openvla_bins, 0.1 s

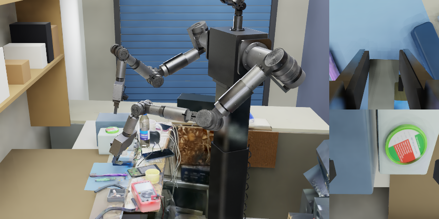R -255 -5 2051, -15 93 34, 0 35 -94, 80. L -237 242 1869, -38 80 46, 39 -31 87, 23. Camera 927, 0 -94 -34

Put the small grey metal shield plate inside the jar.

128 128 128 128 128 128 255 131 128 127 128 128 128 63
